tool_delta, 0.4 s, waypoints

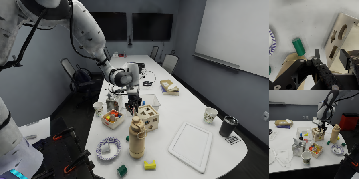R -2 492 596, 5 99 -10, 74 3 67, 43. Camera 657, 0 46 89, 100 0 0

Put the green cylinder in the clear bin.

R449424544512475472499
